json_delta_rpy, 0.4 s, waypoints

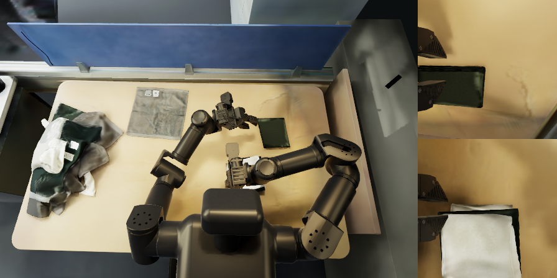R 222 -56 131, 0 0 -100, 12 -99 0, 21. L 524 -150 107, 11 -58 -81, 13 -80 59, 34. Camera 25 49 1200, 36 1 -93, 2 -100 0

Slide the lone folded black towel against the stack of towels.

{"right": {"position": {"x": -1.1, "y": 0.5, "z": -0.1}, "rotation": {"roll": 0.0, "pitch": -0.2, "yaw": 0.2}, "grip": 0.19}, "left": {"position": {"x": -4.7, "y": -25.1, "z": -0.7}, "rotation": {"roll": 0.2, "pitch": 0.1, "yaw": -0.1}, "grip": 0.31}}
